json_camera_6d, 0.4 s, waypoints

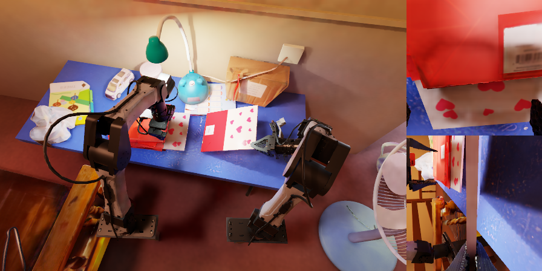R 190 38 830, -86 -2 51, 46 42 79, 5. L -156 -29 901, 1 50 87, 22 -85 48, 94. Camera 865, -1 -48 -88
{"right": {"position": [0.190, 0.038, 0.830], "rotation": [0.224, -0.908, 0.353, 0.456, 0.418, 0.786], "gripper": 0.005}, "left": {"position": [-0.156, -0.029, 0.901], "rotation": [-0.976, -0.183, 0.119, 0.218, -0.848, 0.483], "gripper": 0.094}}

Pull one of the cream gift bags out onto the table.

{"right": {"position": [0.186, 0.048, 0.825], "rotation": [0.201, -0.872, 0.446, 0.421, 0.488, 0.764], "gripper": 0.000}, "left": {"position": [-0.156, -0.029, 0.901], "rotation": [-0.976, -0.183, 0.119, 0.218, -0.848, 0.483], "gripper": 0.094}}
